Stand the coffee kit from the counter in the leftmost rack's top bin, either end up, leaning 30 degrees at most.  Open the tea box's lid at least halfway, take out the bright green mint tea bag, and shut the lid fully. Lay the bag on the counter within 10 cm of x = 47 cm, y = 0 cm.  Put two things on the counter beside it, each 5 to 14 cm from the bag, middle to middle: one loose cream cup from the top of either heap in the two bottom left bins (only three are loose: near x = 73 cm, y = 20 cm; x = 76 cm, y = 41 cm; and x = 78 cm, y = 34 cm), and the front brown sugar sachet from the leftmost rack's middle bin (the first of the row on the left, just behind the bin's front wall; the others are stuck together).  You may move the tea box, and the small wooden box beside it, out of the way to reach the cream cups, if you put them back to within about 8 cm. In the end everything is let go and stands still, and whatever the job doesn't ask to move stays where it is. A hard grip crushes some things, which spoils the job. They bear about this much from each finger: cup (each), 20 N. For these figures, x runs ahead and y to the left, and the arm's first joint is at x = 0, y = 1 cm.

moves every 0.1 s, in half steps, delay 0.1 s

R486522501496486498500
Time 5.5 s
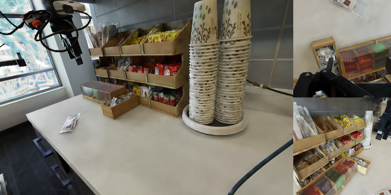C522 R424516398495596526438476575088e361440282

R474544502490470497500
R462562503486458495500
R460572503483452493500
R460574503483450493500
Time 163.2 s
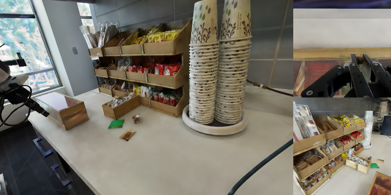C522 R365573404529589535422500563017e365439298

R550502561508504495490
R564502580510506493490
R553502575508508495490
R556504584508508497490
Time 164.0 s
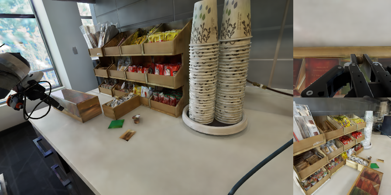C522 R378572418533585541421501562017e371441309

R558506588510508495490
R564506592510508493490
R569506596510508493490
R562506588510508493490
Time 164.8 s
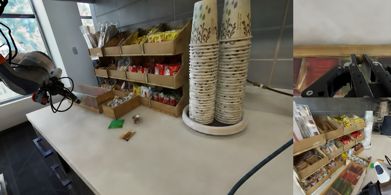C522 R393572436536581546421501561017e379445322

R540506559508508495490
R536506554508508495490
R535506550508508495490
R533506546508508495490
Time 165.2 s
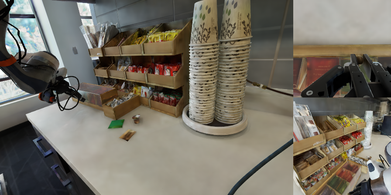C522 R396572441538579548421501561017e381447325

R531506542506508496490
R527506536506508498490
R527506536506508498490
R527506536506508498490
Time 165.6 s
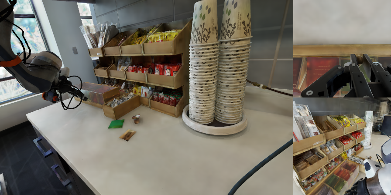C522 R398572443538579549421501561017e382448327

R529506536506508498490
R526506534506508498490
R522506531506508498490
R520506527506508498490
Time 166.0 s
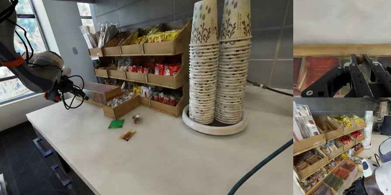C522 R400572445539578549421501561017e382448328

R518506523504508498490
R516506523504510498490
R516506523504510498490
R513506519504508500490
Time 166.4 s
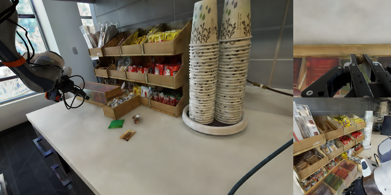C522 R401572446540578549422501563017e383449329

R507506514
R501506508
R498506502
R496506498
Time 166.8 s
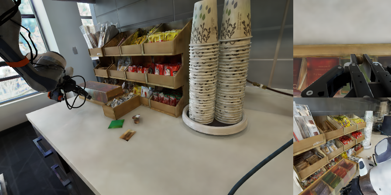C522 R402572448541577549423500564017e383450330

R496506498
R496506496
R496506496
R496506496
R496506496
R496506496
R496506496
R492500495498500500533
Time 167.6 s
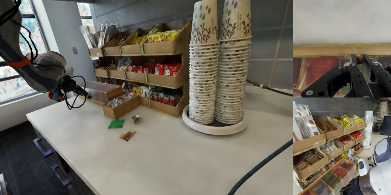C522 R402572448541577549423500564017e383450331

R489496491498500500533
R478472475498500500532
R471444460500500500524
R470416442500502498515
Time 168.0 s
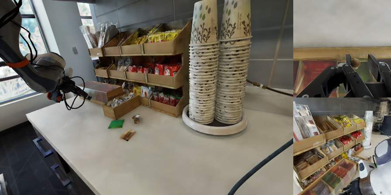C522 R399573448540577549423499564043e382449329

R469394424500500496507
R473378404
R478370389498498494500
R484368379
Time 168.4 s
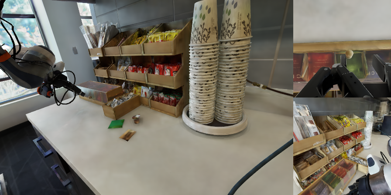C522 R394561441540578549424498565050e376444318

R489400401
R489402399
R495434422
R498454444
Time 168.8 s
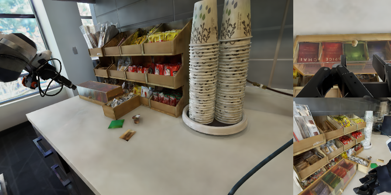C522 R391548430541577548424500565050e369439302

R503470462
R506480474
R505484480
R505484484
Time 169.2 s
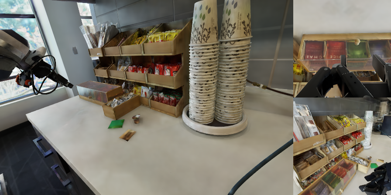C522 R392546427541577548424500565050e366439296

R503484486
R499486490
R498492494
R498498498
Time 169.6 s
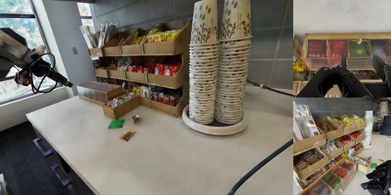C522 R392544425541577549423500564050e366439294

hold
R500504504
R500504504
R500502504
R500502504
R500502504
R500502504
R500502504
R500502504
R500502504
R500502504
